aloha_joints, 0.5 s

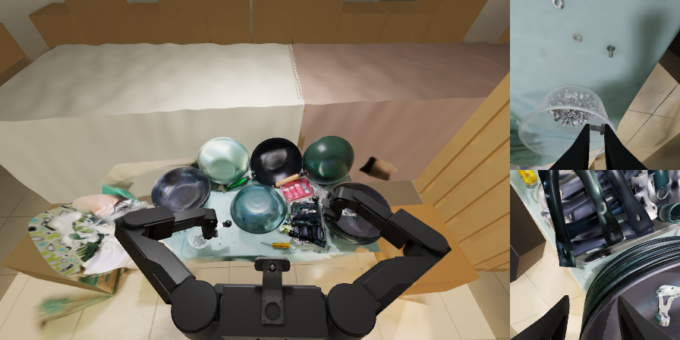R joints -83 58 92 -95 -83 28 78, 422 -286 209, 2 8 -100, 91 -42 -2, 42. L joints 84 -49 -118 98 72 -17 -69, 367 285 83, -10 18 -98, -94 -33 4, 13. Camera -107 37 1171, 64 2 -77, 2 -100 -1
[1.470, -0.862, -2.065, 1.711, 1.260, -0.292, -1.205, 0.13, -1.452, 1.016, 1.599, -1.661, -1.451, 0.481, 1.357, 0.42]

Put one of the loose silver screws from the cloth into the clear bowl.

[1.437, -1.010, -1.974, 1.653, 1.123, -0.516, -0.998, 0.00, -1.492, 0.875, 1.738, -1.833, -1.399, 0.265, 1.353, 0.42]
